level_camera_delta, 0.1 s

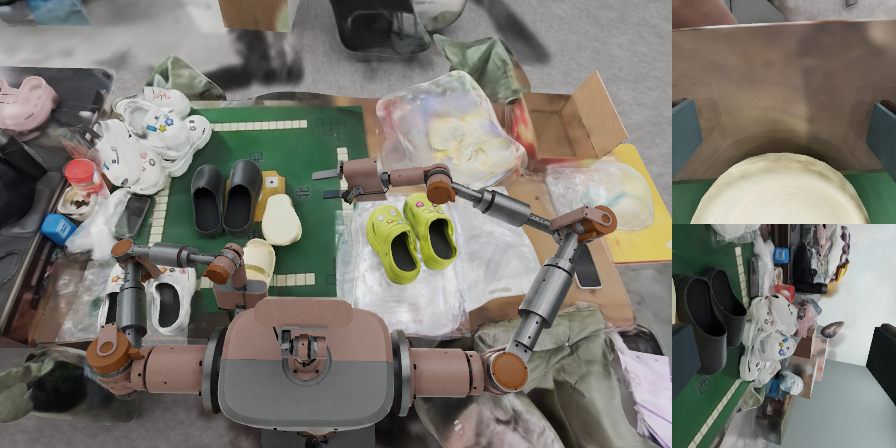R -18 838 589, -95 31 9, -31 -95 0, 78. L -246 1178 341, -2 95 -31, -100 0 7, 78. Camera 1900, 2 87 49, 100 -2 0

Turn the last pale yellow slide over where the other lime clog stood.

R500500500500500500501 L499501501500500500501
